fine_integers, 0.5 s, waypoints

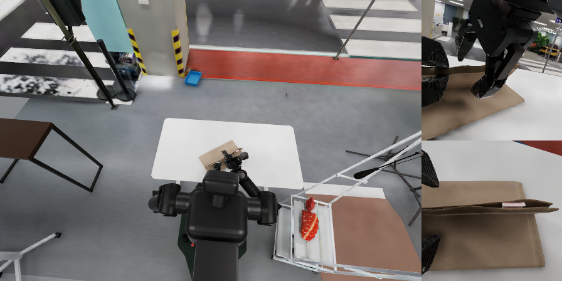R 470 -45 66, 56 22 -80, -67 -45 -59, 69. L 403 -9 93, 91 -31 -27, -33 -18 -93, 9. Camera -181 28 1422, 50 3 -86, 9 -100 1
46992,-4487,6564,-22621,12586,-5505,6933,40270,-923,9293,-14753,15439,-14416,941

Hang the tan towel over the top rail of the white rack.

46957,-4433,6529,-22642,12568,-5486,0,40292,-922,9308,-14752,15439,-14416,0
